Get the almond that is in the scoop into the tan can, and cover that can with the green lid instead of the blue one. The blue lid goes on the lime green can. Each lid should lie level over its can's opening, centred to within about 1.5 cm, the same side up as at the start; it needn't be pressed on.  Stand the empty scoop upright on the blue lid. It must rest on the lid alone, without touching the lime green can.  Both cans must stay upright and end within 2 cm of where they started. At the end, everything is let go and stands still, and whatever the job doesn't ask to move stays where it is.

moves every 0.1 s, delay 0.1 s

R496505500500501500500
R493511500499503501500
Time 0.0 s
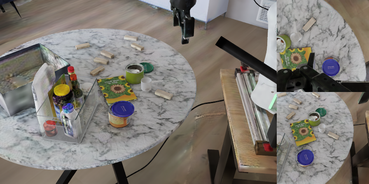C539 R534615462505598521520519404088e646537480

R484522499498506502500
R476533499497509503500
R479530500497508503500
R477533501497509503500
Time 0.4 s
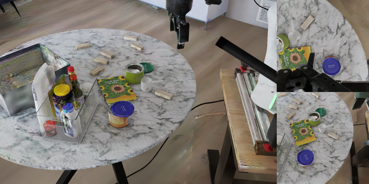C539 R530622462504598519515518403088e642536480

R475535500497511503500
R474537500497512504500
R472540499497512504500
R471541499496512504500
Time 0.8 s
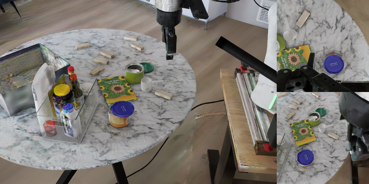C539 R523632462503599515504515401088e634536480

R471540499497512504500
R471540499497512504500
R470541499497512504500
R471540500497512504500
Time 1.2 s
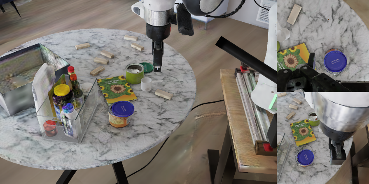C539 R514646461502599510491510401088e622537481

R470540500498512504500
R469540501498512504500
R468539500498511504500
R468539499498511504500
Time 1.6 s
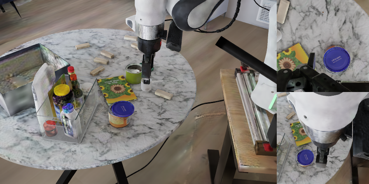C539 R507658461500600507480507402088e612539481

R467540499498511504500
R468538500498511504500
R475527500499508503500
R478524501499508503500
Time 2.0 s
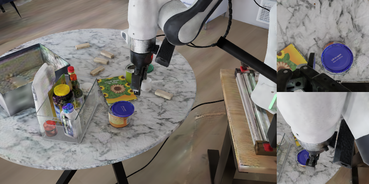C539 R501668460498600505472504404088e603541482

R481520502499507503500
R483518502499507503500
R485517503499506503500
R486514503500505503500
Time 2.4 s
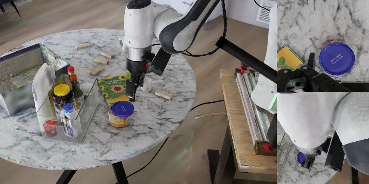C539 R498675460496600503465501406088e597544483

R487512503500504502500
R489507503500503502500
R490506502500503502500
R491507503500503502500
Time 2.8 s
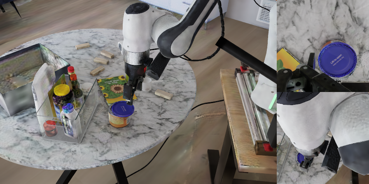C539 R497678460496600502463500407088e594545483

R492508503501503502500
R492509503501503502500
R493506502501502502500
R493503502
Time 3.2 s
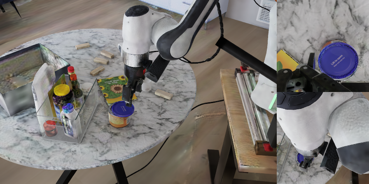C539 R496680460496600502461500408088e593546484

R493501502
R494500502
R494499502
R494499502
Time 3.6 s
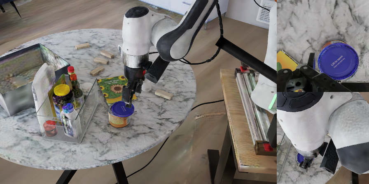C539 R496680460495600502461500408088e592547484

R495500502
R496500501
R498501500
hold
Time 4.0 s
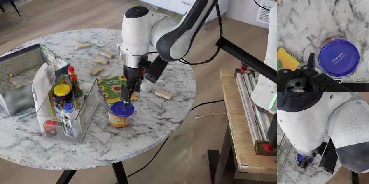C539 R495680461494600503460500408088e592547484

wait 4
R500505500
R500510500
R500523499500499500500
R500533499
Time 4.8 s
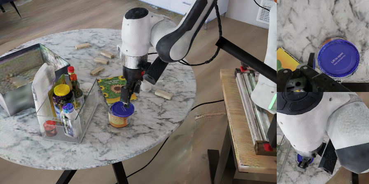C539 R494682461494600503461500408088e590548484

R501529499
R501528499499499500500
R500524499
R499516500
